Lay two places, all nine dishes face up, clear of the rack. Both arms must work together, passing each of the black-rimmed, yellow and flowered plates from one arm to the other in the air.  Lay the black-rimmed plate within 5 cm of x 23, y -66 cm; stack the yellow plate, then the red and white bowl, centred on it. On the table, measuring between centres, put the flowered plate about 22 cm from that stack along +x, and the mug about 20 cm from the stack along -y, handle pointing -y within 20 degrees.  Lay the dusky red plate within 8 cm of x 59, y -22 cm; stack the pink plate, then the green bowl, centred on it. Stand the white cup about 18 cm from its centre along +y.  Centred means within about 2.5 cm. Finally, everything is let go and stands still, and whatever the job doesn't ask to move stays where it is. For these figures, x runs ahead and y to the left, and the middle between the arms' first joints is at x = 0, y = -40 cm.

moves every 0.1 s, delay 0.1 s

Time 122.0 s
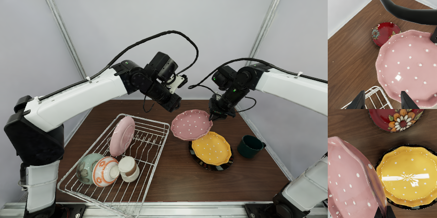C538 R551595352476595520594527482005 L511575356549573548566505425043

R468475510508501511496 L474501498482496497500
R466476511508501512496 L474503495481497496500
R462476512509502512496 L472503494479496495500
R457477513509502514496 L466502497478495494500
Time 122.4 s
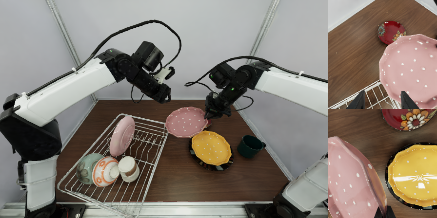C538 R545592351471593523592534481005 L501570361549575545572494431043

R454478515509502515496 L463500499477494493500
R455479516509502514496 L468502495478495493500
R454480517509502514496 L469507494477496492500
R455481518508502514496 L472511492477497492500
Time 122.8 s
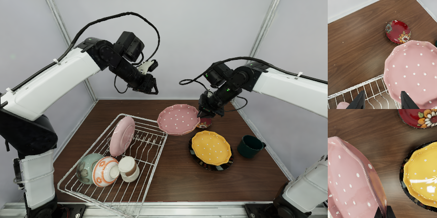C538 R536589351464589527589541481005 L488565366550576541578480441043

R457484519508502513496 L475513493478498491500
R463487519507502511496 L484516491480500494500
R466489519507502510496 L491522490481501495500
R468490518506501509496 L497524490482502495500
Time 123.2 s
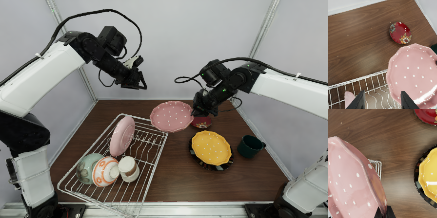C538 R529587351458586530585549480005 L476562369554576538581468450043

R470489518507501509496 L498523491483503495500
R471490519507501508496 L498522492484503495500
R472489519507501508496 L498519493485502495500
R473490519507500507496 L500520491486503496500
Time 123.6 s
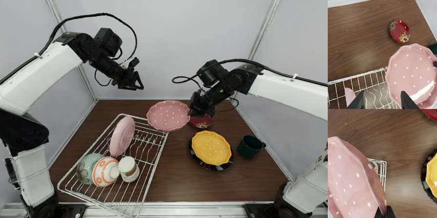C538 R526586351456584531583551479005 L473563370556575534580462453043

R474490518507500507496 L501520490486503496500
R474489518507500507496 L501520491486503496500
R474488518507500507496 L501519491486503496500
R476488519507500507496 L504519490487504497500
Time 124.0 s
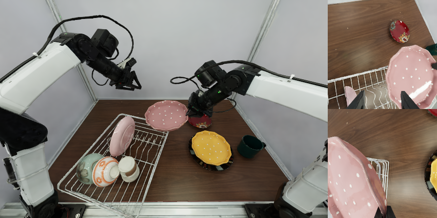C538 R524587351455584531583552478005 L470564371558575533579458456043

R478488519508500507496 L506520489488504498500
R479488519508500506496 L509520488489504498500
R480488518508500506496 L509520488489504499500
R481489518507500506496 L509519489489504499500
